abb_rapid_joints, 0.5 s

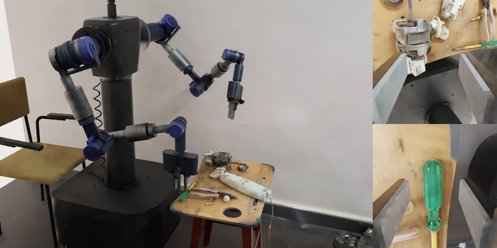R joints 109 -97 -82 -86 -6 104 102, 389 -242 72, 0 1 -100, -100 4 0, 40. L joints 46 78 -65 -89 -51 103 -50, 504 190 286, -2 -43 -90, -4 -90 43, 41. Camera 947 -1673 937, -33 88 -34, 94 35 0
T_ROB_R: MoveAbsJ [108.5,-96.5,-82.1,-86.1,-6.3,103.6,101.6], vmax, fine, tool0;
T_ROB_R: g_MoveTo 40.0;
T_ROB_L: MoveAbsJ [46.2,77.8,-65.0,-89.1,-51.4,103.3,-50.3], vmax, fine, tool0;
T_ROB_L: g_MoveTo 40.6;

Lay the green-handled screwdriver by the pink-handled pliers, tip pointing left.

T_ROB_R: MoveAbsJ [110.9,-93.1,-81.2,-97.7,-3.9,117.2,99.5], vmax, fine, tool0;
T_ROB_R: g_MoveTo 40.3;
T_ROB_L: MoveAbsJ [46.1,78.0,-64.8,-89.0,-51.4,103.3,-50.2], vmax, fine, tool0;
T_ROB_L: g_MoveTo 39.9;
